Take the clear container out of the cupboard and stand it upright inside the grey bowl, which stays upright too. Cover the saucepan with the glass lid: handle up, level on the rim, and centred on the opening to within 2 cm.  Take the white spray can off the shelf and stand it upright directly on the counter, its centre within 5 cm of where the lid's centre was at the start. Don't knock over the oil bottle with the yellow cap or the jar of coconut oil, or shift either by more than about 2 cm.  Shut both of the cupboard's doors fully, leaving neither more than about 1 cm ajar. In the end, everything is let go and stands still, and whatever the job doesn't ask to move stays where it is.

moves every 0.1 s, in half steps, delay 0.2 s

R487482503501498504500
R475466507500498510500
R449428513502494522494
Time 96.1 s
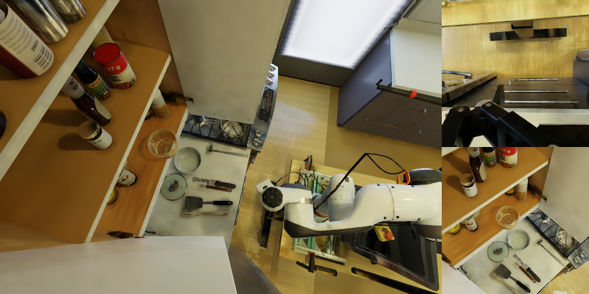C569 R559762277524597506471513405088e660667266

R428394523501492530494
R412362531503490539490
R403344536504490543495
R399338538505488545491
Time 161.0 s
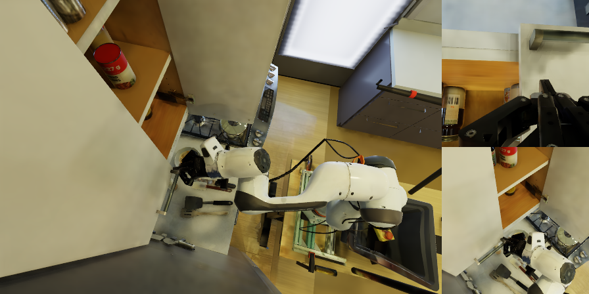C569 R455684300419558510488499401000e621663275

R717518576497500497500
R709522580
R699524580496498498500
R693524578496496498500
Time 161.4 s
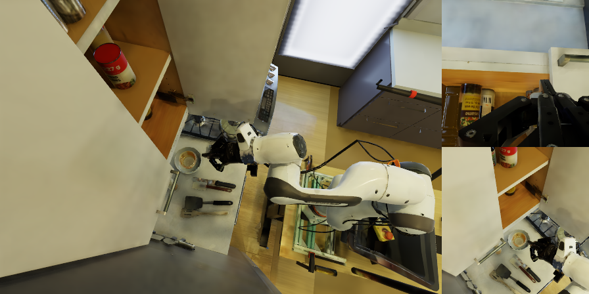C569 R482682313420559513485502401000e644663270

R687524574494496499500
R685522571494494499500
R680522572493494501500
R676520576494494499500
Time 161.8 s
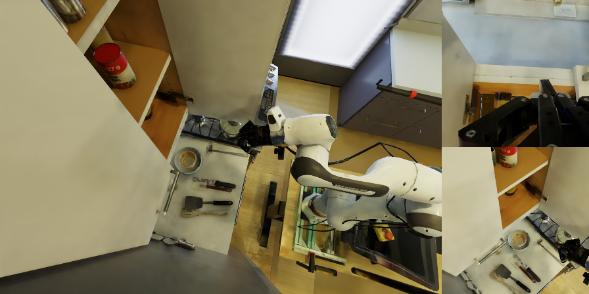C569 R507682330422561515483502402000e661667268

R652522585496494501500
R627522595498494504500
R585524604499494506500
R553526609498492507500
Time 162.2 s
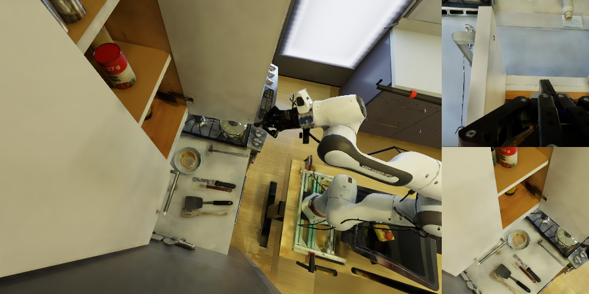C569 R531682345422561515482501402000e673673267

R516522605498492507500
R487514604498490507500
R447510574498492507500
R417506550497492505500
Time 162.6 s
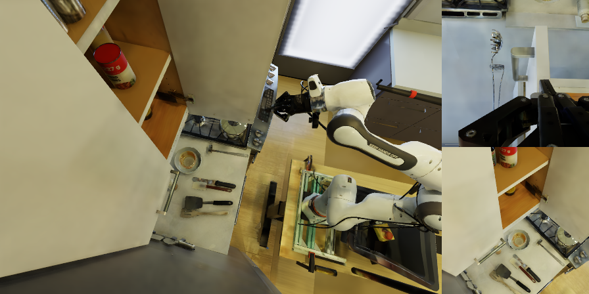C569 R542684363421559516481501402000e675674272

R403504517497494505500
R405504500498494504500
R429504486497496505500
R454504475497496505500
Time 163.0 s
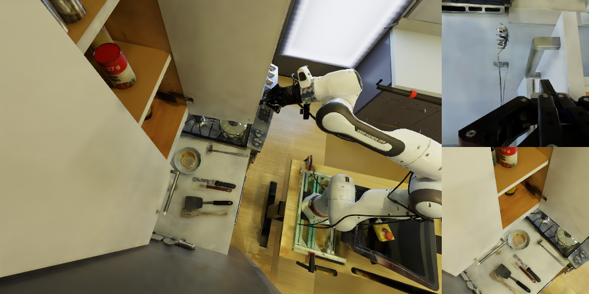C569 R532684371421559514483501401000e668670279

R476502468495498507500
R487500462494498508500
R485502440494500508500
R478506420494500508500
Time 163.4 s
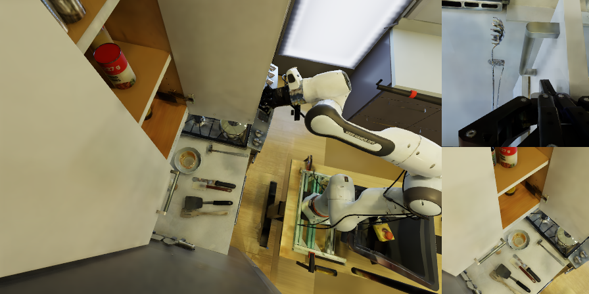C569 R525684368421560514484503401000e663668281

R466508388494502508500
R451510364496502508500
R436512356496504508500
R428516358497504505500
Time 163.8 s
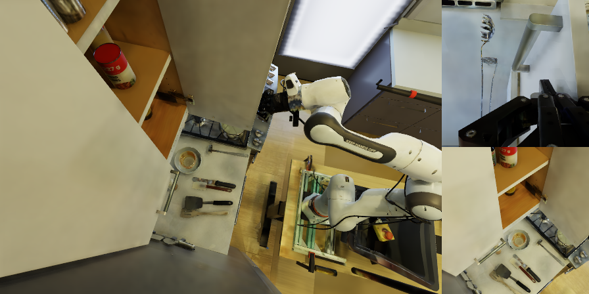C569 R521683359421559514484502401000e664668278

R419518372497506505500
R413518387497506505500
R406518401497506503500
R401518410497506503500
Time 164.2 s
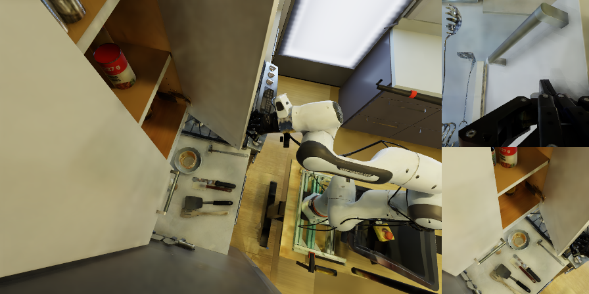C569 R509682338420558515483501402000e662667273

R393514422498508501500
R383508433498508501500
R375506445498506501500
R367502454497506503500
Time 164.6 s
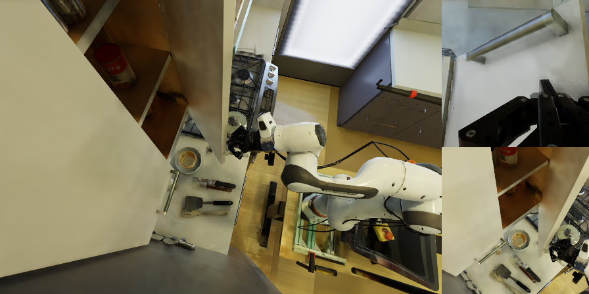C569 R494684322420558517480501402000e653665271

R360500467497506503500
R353498478497506503500
R357496490498506504500
R364494498498506504500
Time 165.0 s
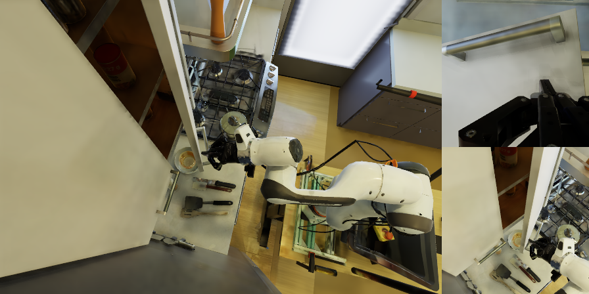C569 R475685314421558519478501402000e638662271

R386494505498504504500
R407492509
R435490509
R457488507
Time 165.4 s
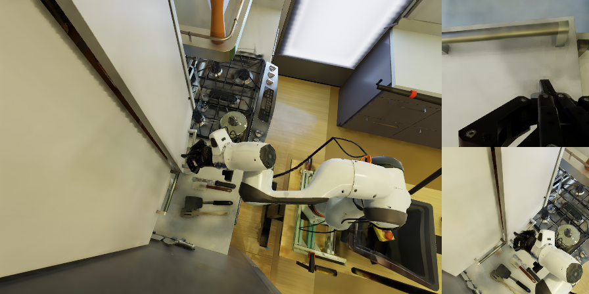C569 R457686312421558520476501403000e621663276

R475488505
R486488501
R494490499
R497492500
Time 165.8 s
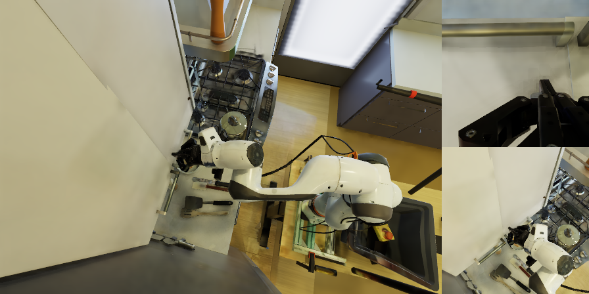C569 R449686314421557520475500403000e614664279

R499494498
R500496500
hold
hold
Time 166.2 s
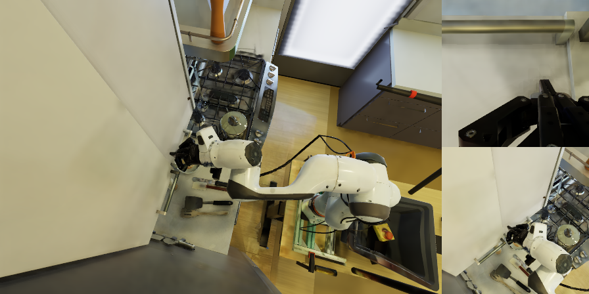C569 R448685314421557520475500403000e613665279

R500496500
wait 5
R516496495
R531496490
R564494481500502500520
R598494474500502500520
